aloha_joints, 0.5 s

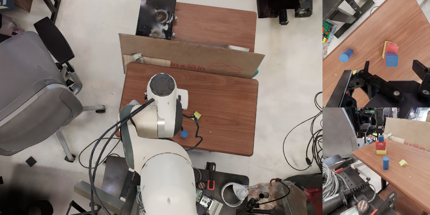R joints 18 17 -4 -128 2 145 50, 531 137 151, -1 3 -100, 60 80 2, 88. Camera 314 94 1239, 20 4 -98, 18 -98 0
[0.313, 0.295, -0.067, -2.235, 0.043, 2.534, 0.866, 1.00]

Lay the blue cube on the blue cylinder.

[0.332, 0.388, -0.081, -2.184, 0.014, 2.571, 0.912, 1.00]
